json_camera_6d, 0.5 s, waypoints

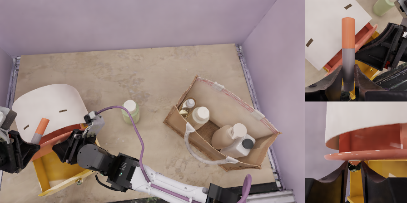R -290 141 612, -84 -37 41, 40 10 91, 23. L -324 118 521, 26 -35 90, 96 21 -19, 19. Camera 852, 5 -35 -93
{"right": {"position": [-0.290, 0.141, 0.612], "rotation": [0.376, -0.924, -0.061, 0.397, 0.101, 0.912], "gripper": 0.023}, "left": {"position": [-0.324, 0.118, 0.521], "rotation": [0.125, -0.912, -0.391, 0.959, 0.212, -0.189], "gripper": 0.019}}

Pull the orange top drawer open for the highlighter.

{"right": {"position": [-0.286, 0.150, 0.610], "rotation": [0.356, -0.933, -0.048, 0.402, 0.107, 0.909], "gripper": 0.001}, "left": {"position": [-0.324, 0.113, 0.524], "rotation": [0.139, -0.910, -0.390, 0.957, 0.225, -0.182], "gripper": 0.000}}
